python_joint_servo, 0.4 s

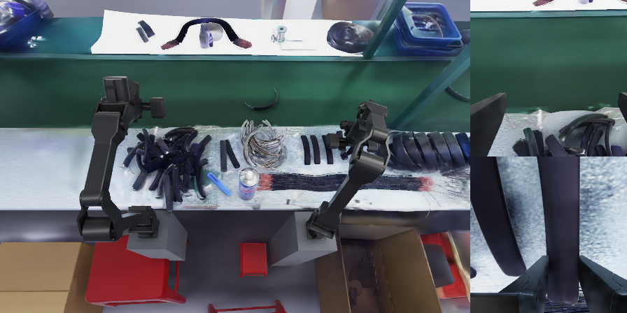R joints -25 112 83 -67 2 -19, 302 -450 43, -11 2 -99, -9 -100 -1, 21. L joints 0 70 74 -43 0 0, 355 308 279, 78 1 -63, 1 -100 -1, 86. Camera -190 6 963, 46 -1 -89, 1 -100 2
right.servo_j([-0.438, 1.951, 1.442, -1.165, 0.030, -0.339])
right.gripper.move(0.021)
left.servo_j([0.005, 1.219, 1.295, -0.756, 0.000, 0.006])
left.gripper.move(0.086)

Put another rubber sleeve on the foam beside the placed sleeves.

right.servo_j([-0.439, 1.978, 1.388, -1.083, 0.031, -0.340])
right.gripper.move(0.036)
